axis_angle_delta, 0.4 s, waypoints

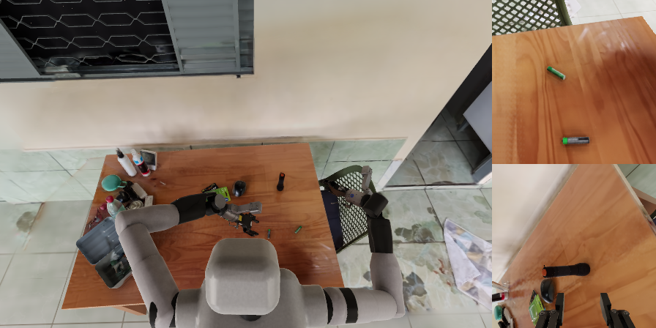R 509 -346 200, 67 47 -58, -29 -55 -78, 39. L 371 -31 73, -8 -64 -76, -99 13 0, 51. Camera -98 1 1250, 57 0 -82, -2 -100 -2

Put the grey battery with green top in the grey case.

right position: 0.0 0.0 0.0; gripper: 4.0
left position: -0.7 -6.0 -5.9; rotation: -0.99 0.16 -0.06 10.1; gripper: 7.0
